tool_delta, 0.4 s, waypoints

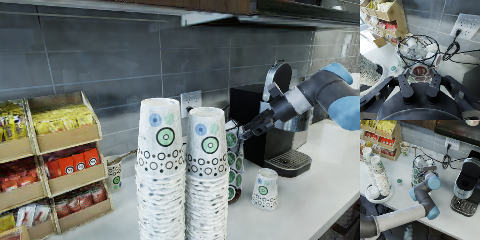R 210 256 643, -72 64 26, 34 1 94, 62. Camera 503, -1 31 95, 100 3 0

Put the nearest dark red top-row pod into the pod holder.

R501500499499500500468
